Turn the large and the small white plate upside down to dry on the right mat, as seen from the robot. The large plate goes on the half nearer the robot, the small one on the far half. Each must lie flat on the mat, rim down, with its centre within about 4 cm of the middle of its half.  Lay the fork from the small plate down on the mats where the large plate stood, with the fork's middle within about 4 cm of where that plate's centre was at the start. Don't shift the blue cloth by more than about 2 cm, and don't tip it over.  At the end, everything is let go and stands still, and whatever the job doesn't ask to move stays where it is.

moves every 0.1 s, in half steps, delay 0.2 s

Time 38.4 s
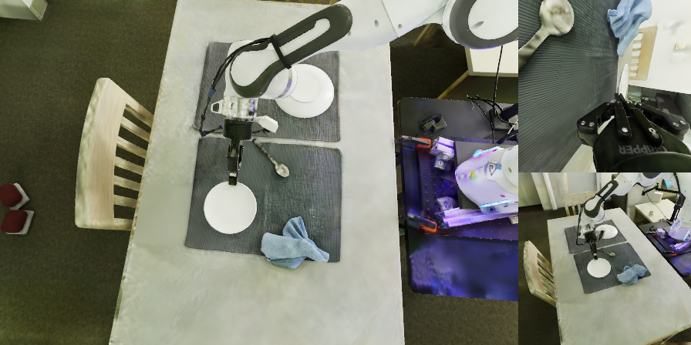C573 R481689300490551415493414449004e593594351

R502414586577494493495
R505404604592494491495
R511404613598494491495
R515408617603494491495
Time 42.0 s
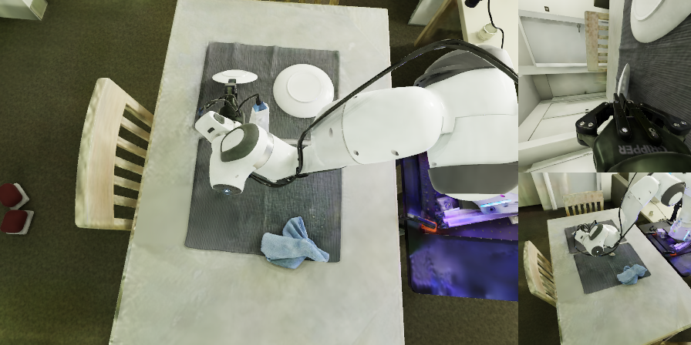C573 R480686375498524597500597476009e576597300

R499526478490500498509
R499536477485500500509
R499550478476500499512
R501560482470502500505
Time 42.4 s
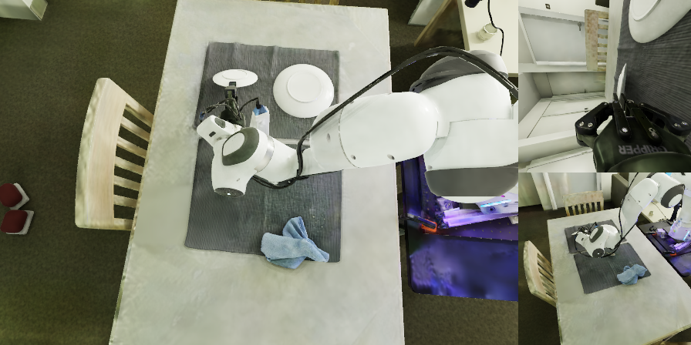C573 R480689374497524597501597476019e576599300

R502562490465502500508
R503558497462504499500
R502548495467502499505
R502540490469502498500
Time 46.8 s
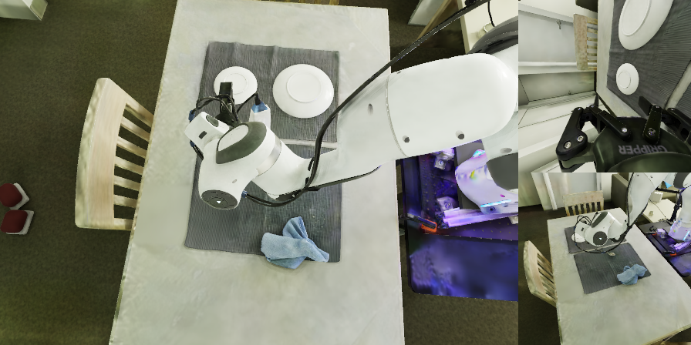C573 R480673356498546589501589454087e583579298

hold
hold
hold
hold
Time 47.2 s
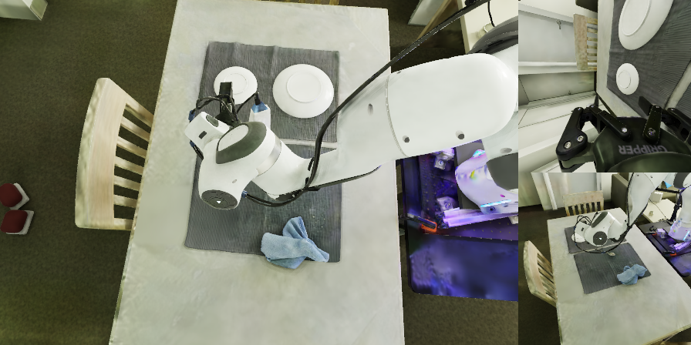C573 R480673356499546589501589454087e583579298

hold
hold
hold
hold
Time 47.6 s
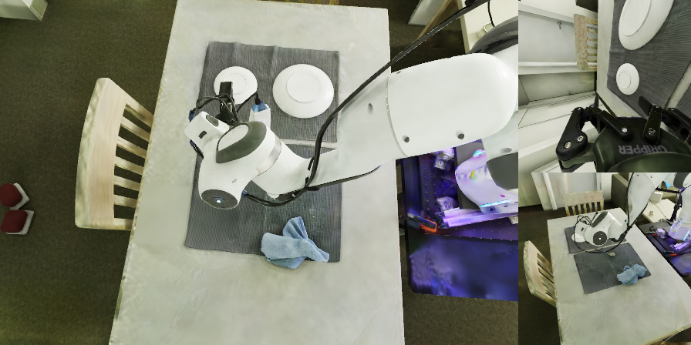C573 R480673356499546589501589454087e583579298

done
